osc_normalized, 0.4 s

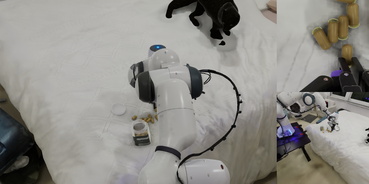R 680 -262 30, 2 -1 -100, 27 96 -1, 9. Camera -607 420 1454, 67 -31 -68, -42 -91 0

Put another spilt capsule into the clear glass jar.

[-0.148, 0.148, 0.504, -0.090, -0.029, -0.236, 1.00]
